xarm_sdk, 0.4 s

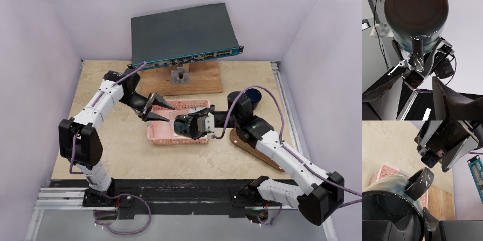R 241 -28 271, 16 94 -29, 72 9 69, 8. L 240 54 291, -29 -88 -37, 90 -39 21, 43. Camera -160 17 970, 48 -1 -88, 0 -100 1
right.set_servo_cartesian([240.6, -28.5, 270.8, 112.8, -41.4, 154.6])
right.set_gripper_position(74)
left.set_servo_cartesian([239.9, 53.7, 290.7, 150.0, 65.0, 39.2])
left.set_gripper_position(410)

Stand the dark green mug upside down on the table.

right.set_gripper_position(0)
left.set_servo_cartesian([225.7, 20.9, 281.7, 149.5, 65.9, 38.6])
left.set_gripper_position(414)
